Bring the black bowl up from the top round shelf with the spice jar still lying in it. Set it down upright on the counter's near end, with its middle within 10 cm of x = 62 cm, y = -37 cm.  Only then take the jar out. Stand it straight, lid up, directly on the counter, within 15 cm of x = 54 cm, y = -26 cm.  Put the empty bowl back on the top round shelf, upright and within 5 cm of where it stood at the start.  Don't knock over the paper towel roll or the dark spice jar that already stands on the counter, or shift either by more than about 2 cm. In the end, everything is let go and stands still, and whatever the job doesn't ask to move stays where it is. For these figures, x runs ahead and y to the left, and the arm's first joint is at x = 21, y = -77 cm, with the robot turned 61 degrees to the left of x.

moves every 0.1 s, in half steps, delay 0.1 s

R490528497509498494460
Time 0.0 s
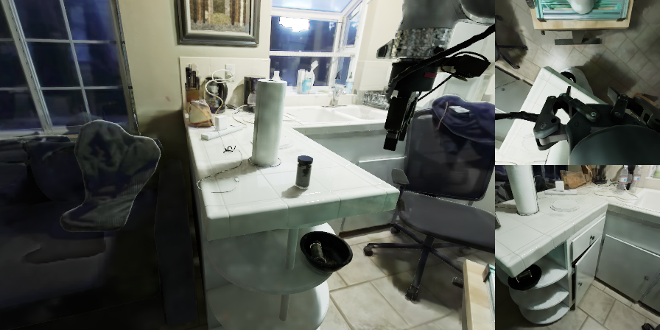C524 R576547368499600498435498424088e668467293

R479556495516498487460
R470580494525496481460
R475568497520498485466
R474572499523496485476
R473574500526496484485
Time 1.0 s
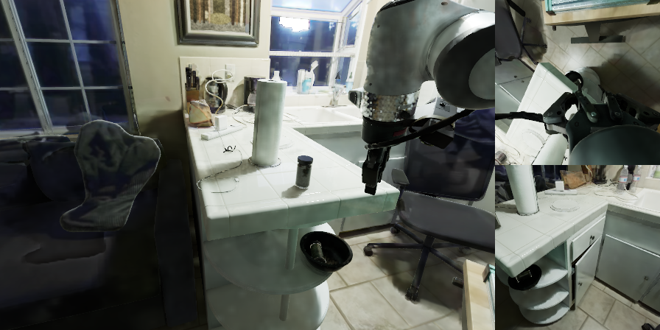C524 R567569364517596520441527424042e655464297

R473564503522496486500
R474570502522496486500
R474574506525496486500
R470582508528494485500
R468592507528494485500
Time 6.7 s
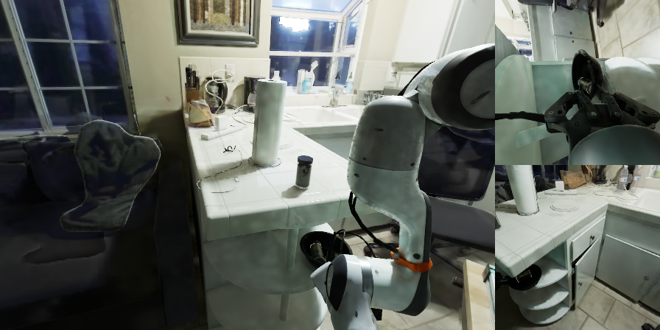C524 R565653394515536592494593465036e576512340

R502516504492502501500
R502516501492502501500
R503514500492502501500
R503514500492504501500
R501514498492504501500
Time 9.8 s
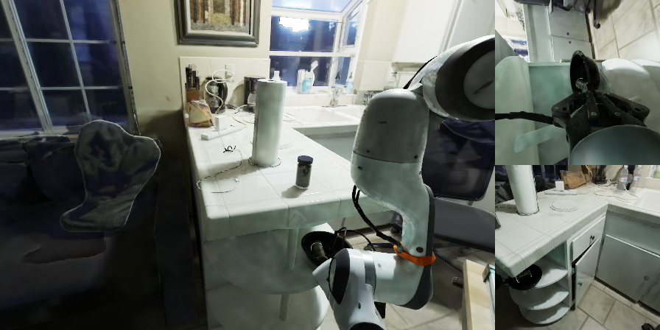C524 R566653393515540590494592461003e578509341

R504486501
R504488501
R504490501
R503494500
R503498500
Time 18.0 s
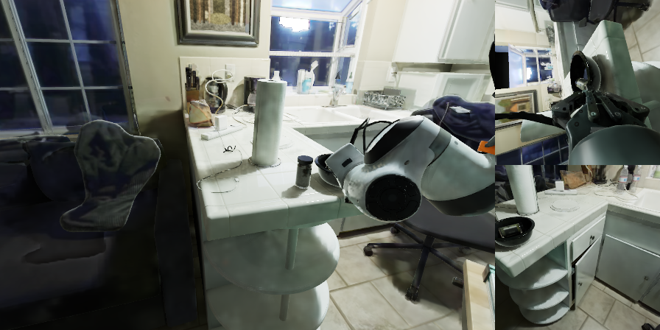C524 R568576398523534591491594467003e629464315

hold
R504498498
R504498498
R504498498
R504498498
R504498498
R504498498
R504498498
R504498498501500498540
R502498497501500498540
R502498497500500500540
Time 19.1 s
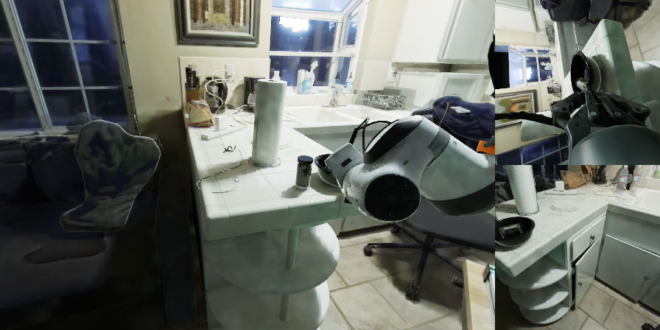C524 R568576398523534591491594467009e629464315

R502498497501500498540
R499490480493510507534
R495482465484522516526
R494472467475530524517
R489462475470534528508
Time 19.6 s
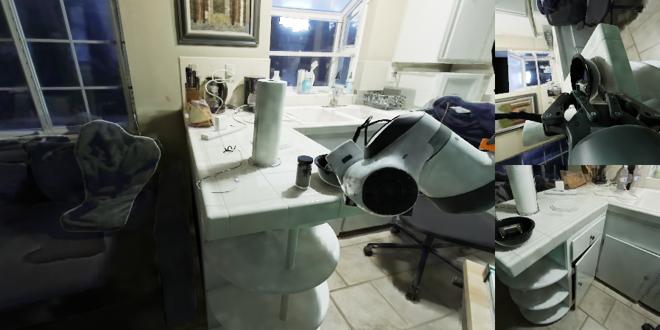C524 R569575397527537589485593466053e630464314

R490458490468534529500
R492458501465534529500
R496464509463534528500
R495468514463534528500
R494478515464534531500
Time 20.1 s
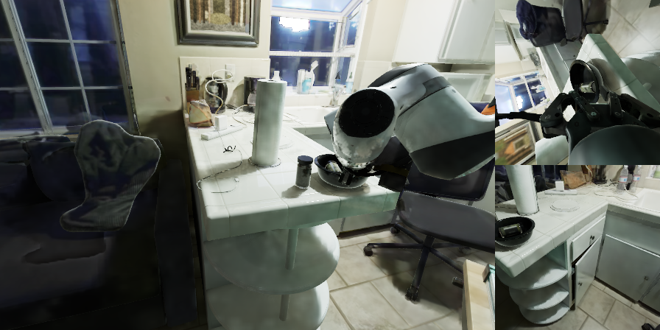C524 R569566395536556574460581458057e638463310

R491486516464534531500
R491496520464534531500
R489502522465534529500
R489510526465532529500
R486516527464532531500
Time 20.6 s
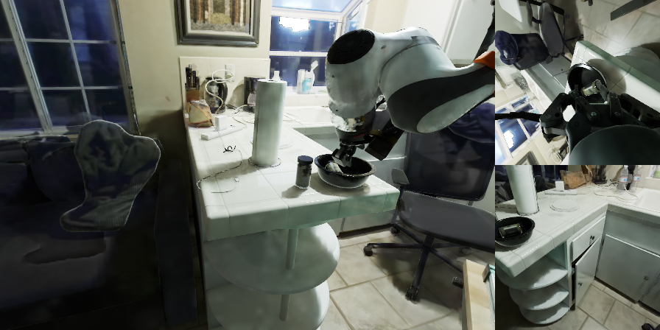C524 R570562399538575554435563457057e641463311

R485520528464532531500
R482524532464532531500
R480524532465532529500
R479524534465532529500
R477524533466532530500
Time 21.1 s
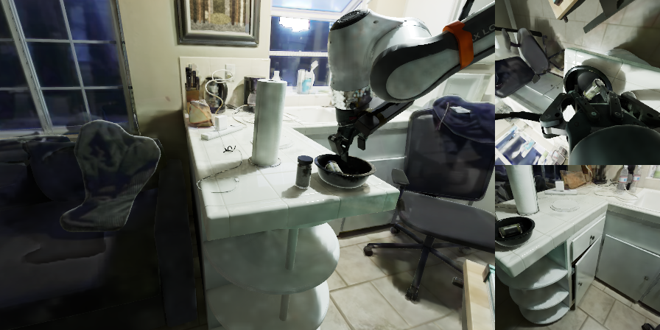C524 R572563404531590530416541465057e640463314

R477524535465534532500
R477524535465534532500
R478522538465532532500
R477522540468532531500
R477520540468532531500
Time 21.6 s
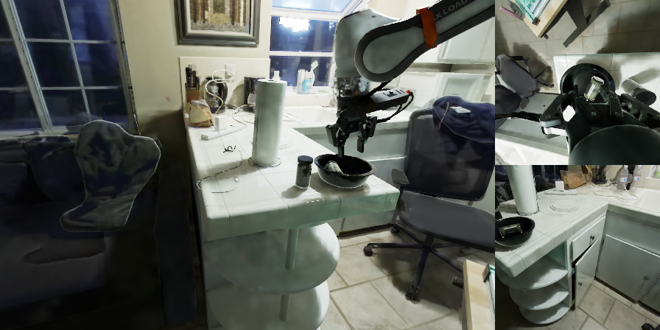C524 R572565409517598507404518480057e638463320

R478520538468532531500
R478520538468532531500
R479516529475522521500
R480516525476520520500
R479514519476518520500
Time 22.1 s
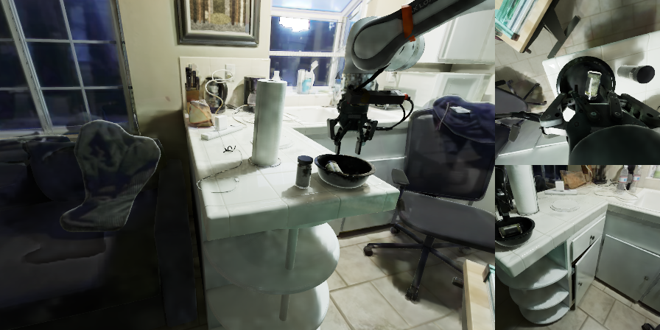C524 R572567415499600490400499500057e636465326

R478512517476518520500
R483510520476518520500
R485510521476518520500
R484510523476518520500
R483510520478512517500
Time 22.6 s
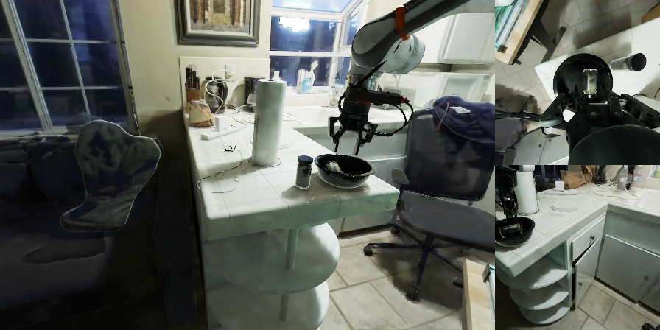C524 R572568418485597481402488514057e635465329

R482510514484506513500
R480508508489502509500
R480506503491500506500
R480506501492498504500
R482504502492498504500
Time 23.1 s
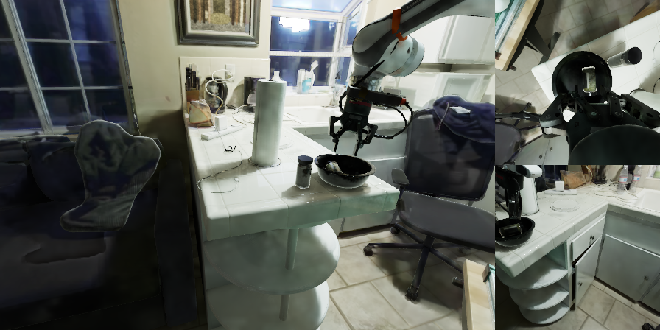C524 R572569419480595478403484520057e634466332

R483506503493498503500
R489506505
R495504504
hold
hold
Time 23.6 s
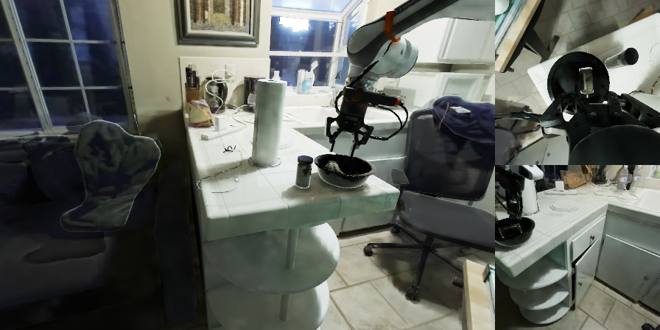C524 R569570420479594474403483520057e632467334

R504496498
R504496498
R504498498
R502498497
R502498497
R502498497
R502498497
R502498497
R495524489502494501500
R490546486502490501500
R486560482500488500500
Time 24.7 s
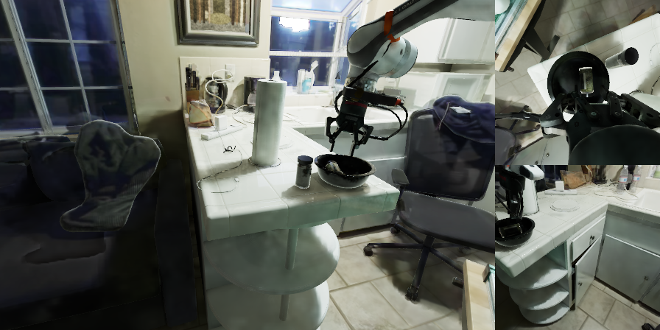C524 R570571419479594473403483518057e632468335

R483554490502492501500
R478554497504492501500
R480550501504494501500
R480546501504494501500
R480544501504496501500
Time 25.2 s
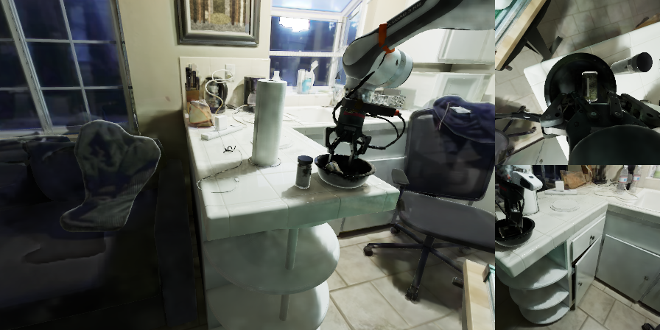C524 R569577416480594471402484513057e630468336

R480540503506496502500
R482538504506496502500
R482536504504496501500
R483534503504496501500
R482532504504498501500
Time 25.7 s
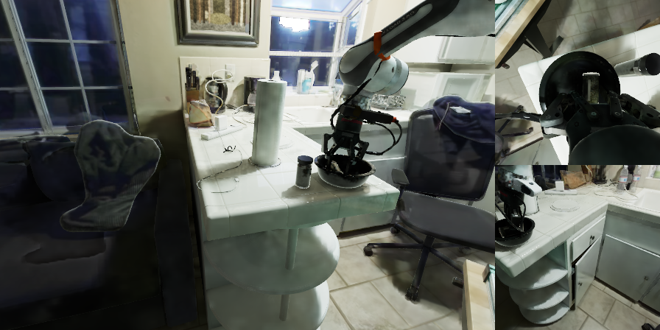C524 R568582415481593470402483510057e629469338

R484528506507498500500
R485522507507500500500
R487518505
R488516506
R488516506
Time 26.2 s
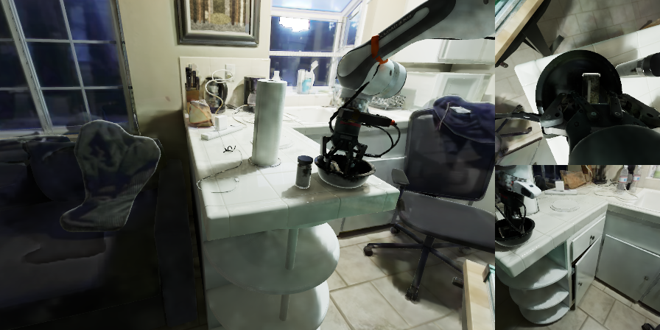C524 R567584415481594470402483508057e628470338

R488516506
R490514503
R493510503
R496506502
hold
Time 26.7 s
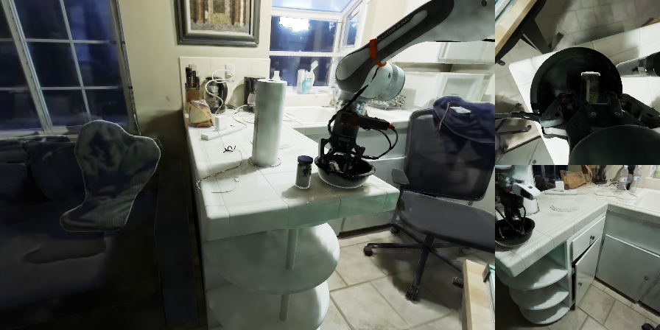C524 R566585416481594472402483508057e627470338

hold
hold
hold
R500498500498500499460
R500498500498500499460
R500498500498500499460
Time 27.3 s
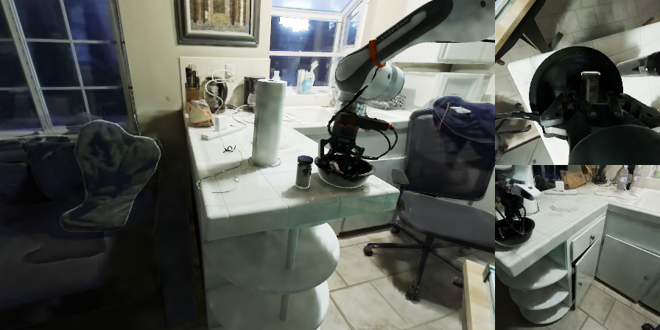C524 R566586416481594473402483508050e627470339

R500498500498500499460
R500496500498500499460
R500496500498500499460
R502458501500500500460
R502420504503500500490
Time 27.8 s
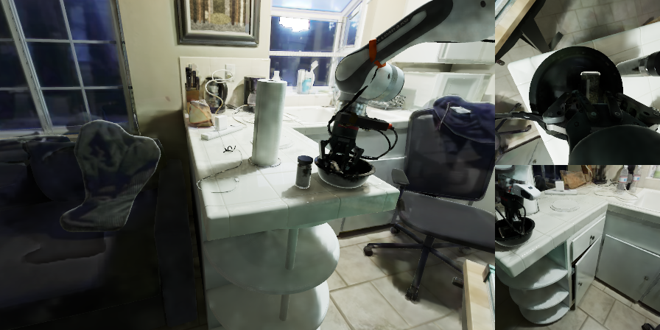C524 R566586416481594473402483508043e628470338

R505384503506500499490
R512362501507500497490
R517358497510498497490
R516364494511498495490
R505388489519498494490
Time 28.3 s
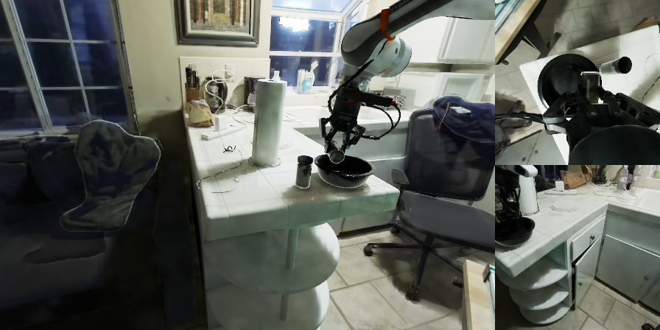C524 R564567418479595476402481508043e631467333

R492410484525498493490
R470440474534498490490
R455462470543500491490
R443480467552500493490
R439492462556500493490
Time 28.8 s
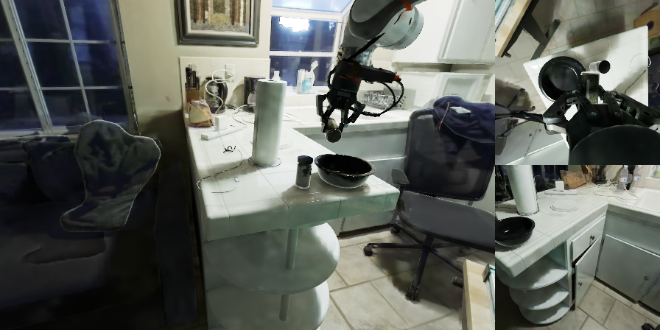C524 R557552416482598493402483505043e636464325

R440494460558500494490
R442492461558498494490
R443490462558498494490
R442488464558498494490
R440486467558498497490
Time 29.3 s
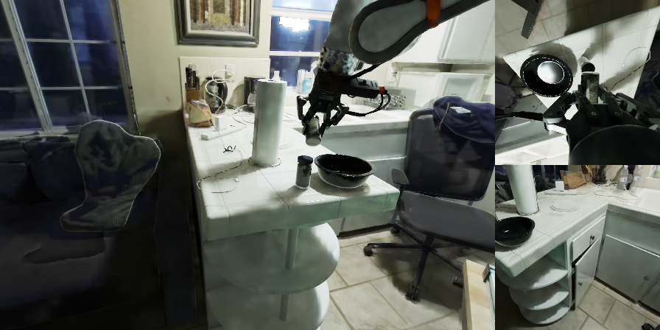C524 R541551409487596527401487500043e638463317

R437486468558498497490
R436486469557496499490
R434486473556496498490
R433492477556496498490
R432498481554498497490
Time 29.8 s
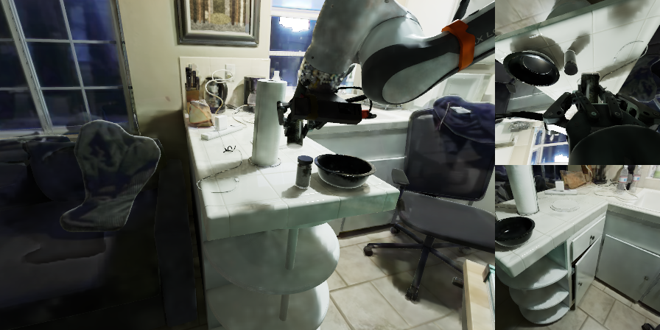C524 R527549402489580559401490496043e635463314

R440512487552500495490
R443520494551500494490
R447534499551500494490
R451546500548500495490
R459560503545498495490
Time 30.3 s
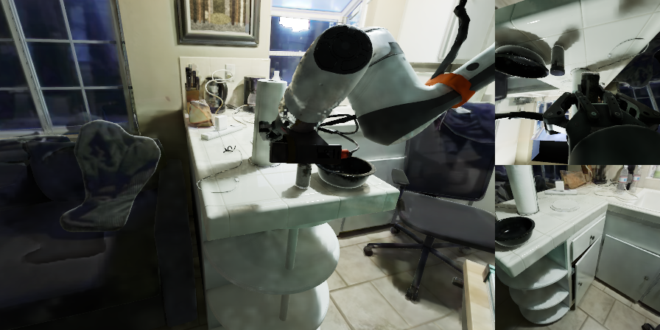C524 R518554397491558581400494493043e627465317

R468564504540498496490
R475556507532498496490
R481544509527498497490
R483532510524498497490
R486522510521498498490
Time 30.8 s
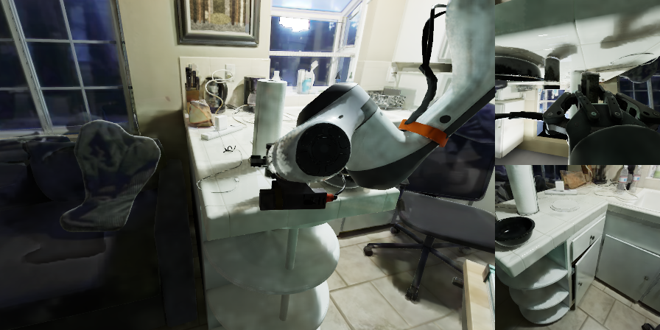C524 R514568397493541591400498493043e615470324

R487514508518498498490
R488510506517496497490
R490506507515496496490
R491504506514496498490
R491502506514496498490
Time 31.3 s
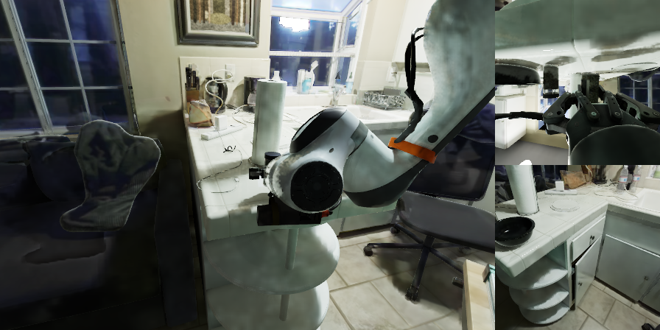C524 R514574397493535593400498493043e609473327

R491502506514496498490
R491500506512496496490
R491494509511496498490
R491490509510496497490
R491486509508496499490
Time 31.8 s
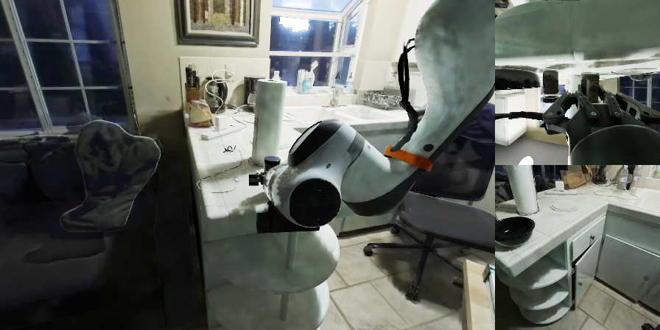C524 R514577397493533594400499493043e607475328

R493484507508496499490
R493484507508496499490
R495488507507498497490
R498492503
R499496502
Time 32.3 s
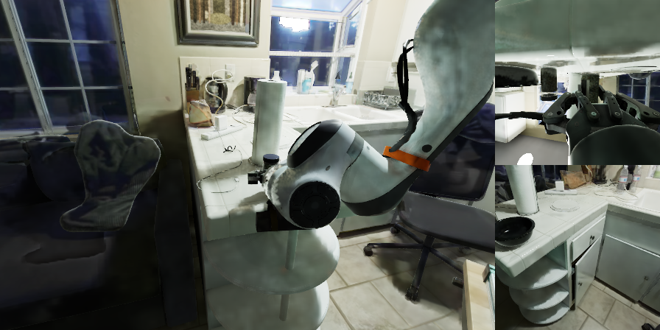C524 R513575398492530595400499492043e606475328

hold
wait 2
R500508500
R500514500
R500520500
R500522500
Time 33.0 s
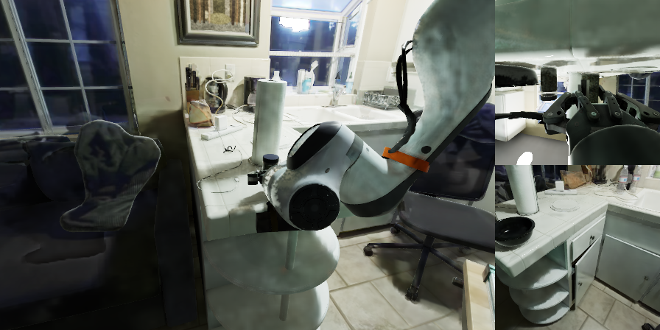C524 R513576398492529595400500492043e606475329

R498522499
R498520499
R498516499
R500510500
R500504500
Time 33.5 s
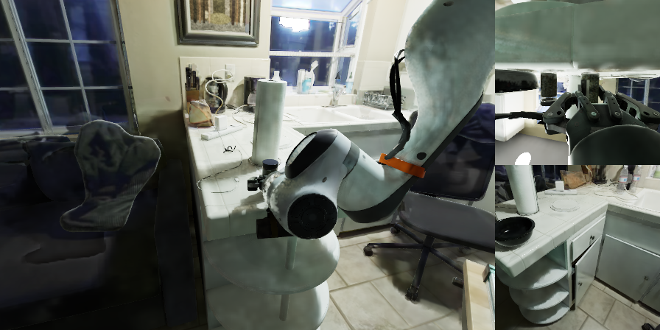C524 R513579398492529595400502492043e604477330

hold
hold
hold
hold
hold
hold
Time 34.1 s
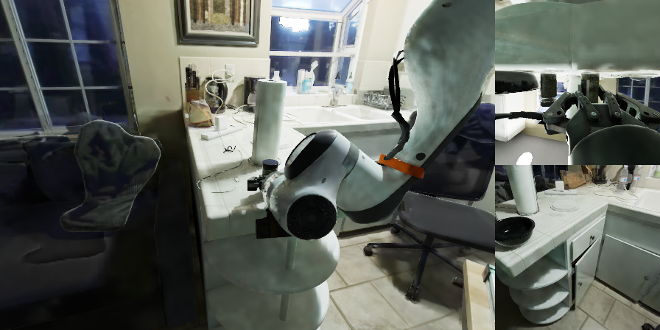C524 R513579398492529595400500492043e604477330

hold
hold
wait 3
R501502498500500500522
R501502498500500500522
R501502498500500500522
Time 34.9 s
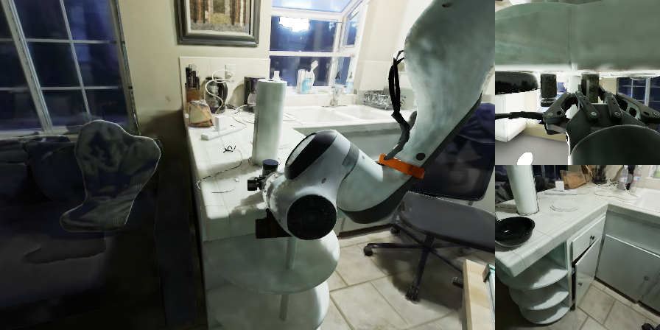C524 R513579398492529595400500492046e604477330

R501502498500500500515
R502492472500500497506
R507480446499498494500
R513472426499498487500
R527466416498500482500
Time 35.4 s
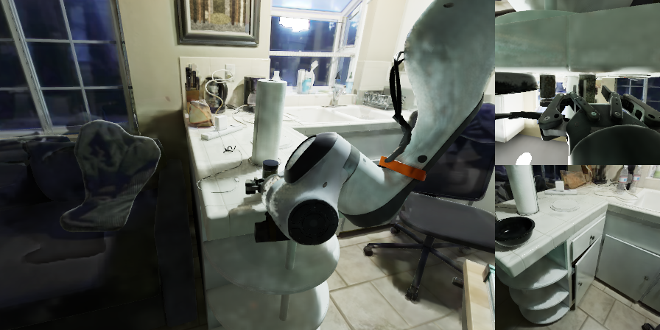C524 R511580394491529595400501490064e603477329

R546462427496498470500
R559462444495498462500
R576466466494496454500
R585468480493496448500
R589472485490494444500
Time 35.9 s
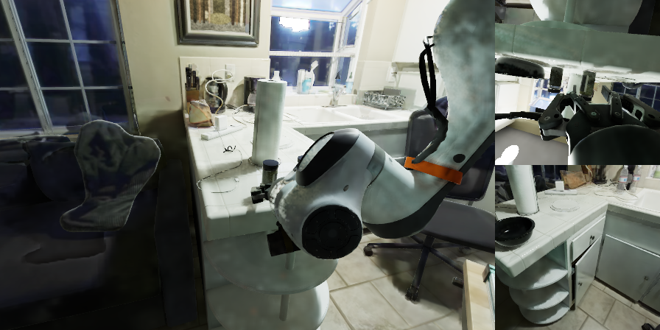C524 R516576383494532595403518488064e608473323

R590476488489492443500
R589478489487490442500
R587482491487490442500
R588484494487490442500
R587486495486490444500
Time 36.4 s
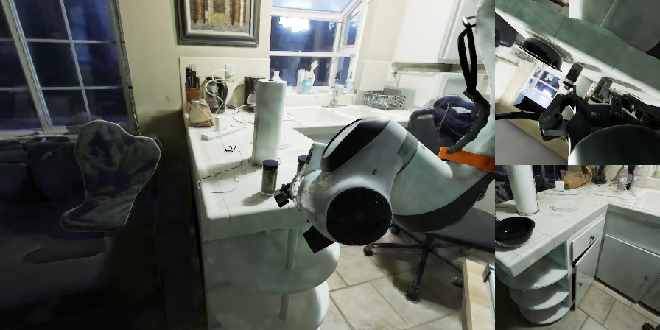C524 R530573382502535594415550483064e616468318

R584490498484490442500
R585492501484490442500
R584494506484490442500
R585496508485492445500
R582496512485492445500
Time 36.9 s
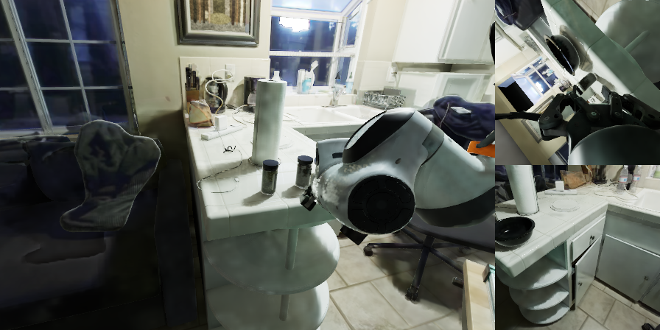C524 R543572384510537593440576476064e623466315

R582498512485492445500
R578498511485492448500
R571498511486492454500
R561498507486494461500
R545498502487496474500
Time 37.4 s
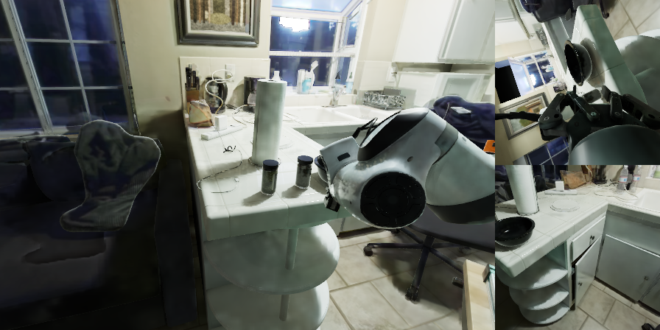C524 R555572387517536592468590471064e628464313

R539498501489498477500
R534498500489498480500
R533498501489498480500
R533498501490498483500
R533496501490500483500
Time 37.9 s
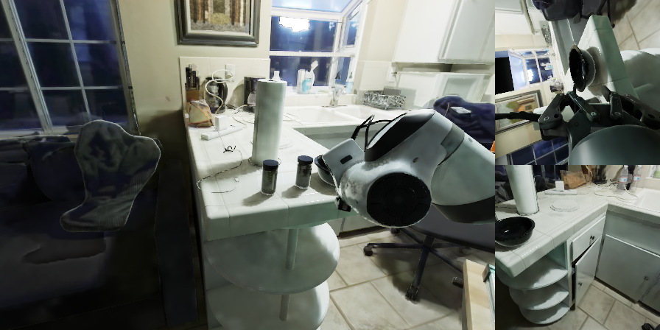C524 R561573388520535591482593468064e630464312

R532496500490500483500
R530496499492500484500
R524496497493500490500
R520494497493500493500
R517494497493502495500
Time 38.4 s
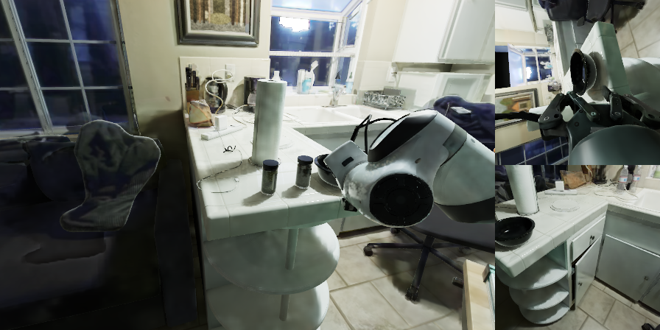C524 R563573389522535591490594466064e630464311

R514492498494502498500
R514494498494502498500
R514494498494502498500
R511496495494502498500
R506498495
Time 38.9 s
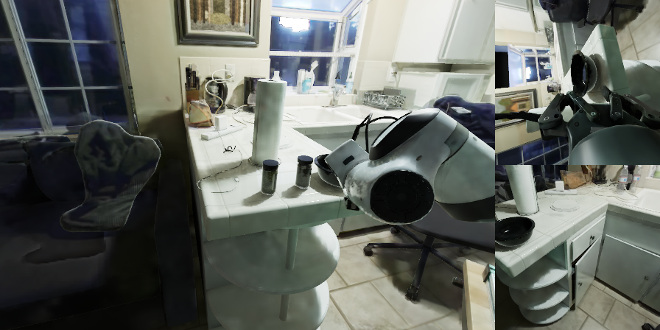C524 R565573389523536591491593465064e631464311

R502498494
R501500496
hold
hold
hold
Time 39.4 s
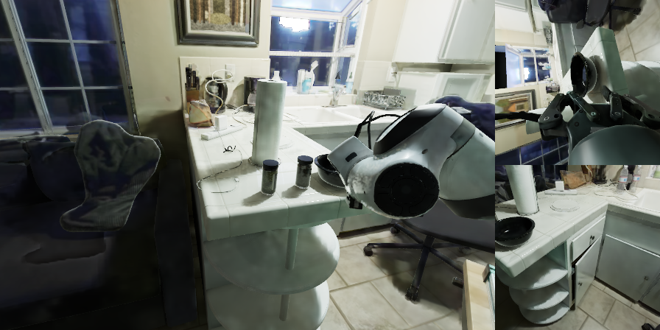C524 R566572389523537590491593464064e633463309

hold
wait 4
R503510517500500500472
R505516531500500500472
R508520540500500500475
R505518535502498501484
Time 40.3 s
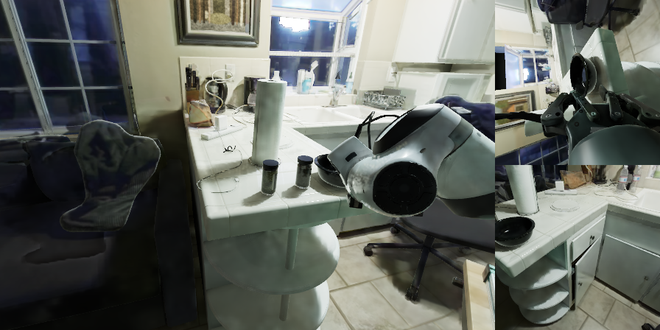C524 R567573390524538589491592463047e633463310

R502516536502496501494
R498514530
R498512530
R499512529
R499514529
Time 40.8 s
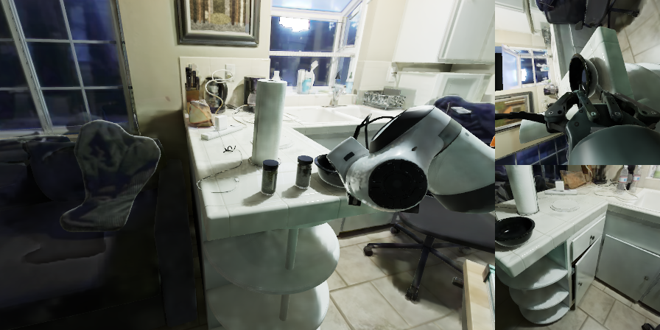C524 R568575394524539589491592462036e632464312

R498514528
R498514528505496503500
R497512522505498503500
R494510518
R492506514
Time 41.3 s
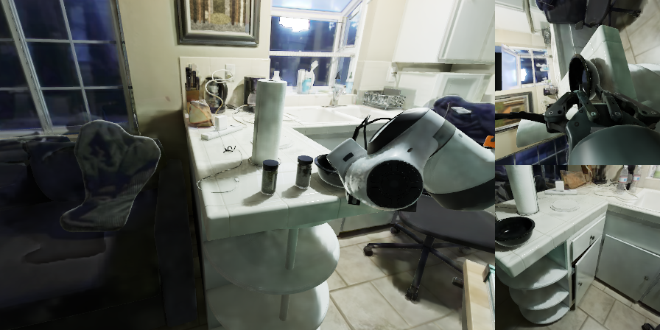C524 R570576397525539589491592462036e631464313

R491504513505496503500
R491502513505496503500
R491502513505496503500
R493504510
R494504505
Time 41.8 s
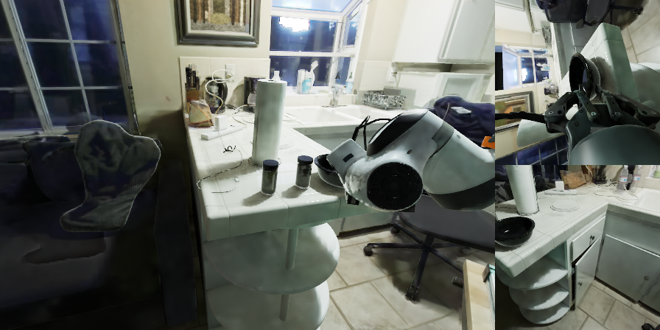C524 R569576399523538590491593463036e631464314

R494502501
R496500499
R494498498
R496498499
hold
